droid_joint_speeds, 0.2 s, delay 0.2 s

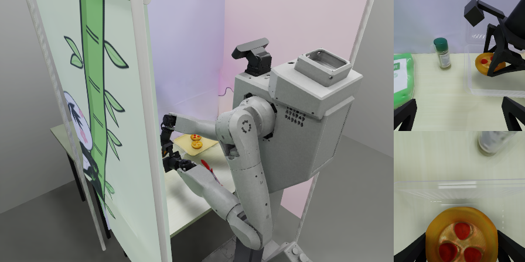R joints -30 5 35 68 54 -38 79, 603 165 71, 4 37 -93, 100 -8 1, 68. L joints -30 3 2 -125 3 26 0, 455 241 150, 93 0 -36, -1 -100 -1, 89. Camera -568 875 1149, 63 -53 -56, -65 -76 0

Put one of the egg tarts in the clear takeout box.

[0.02, 0.02, -0.03, -0.11, -0.02, 0.10, -0.12, 0.37, 0.00, 0.00, 0.00, 0.00, 0.00, 0.00, 0.00, 0.01]
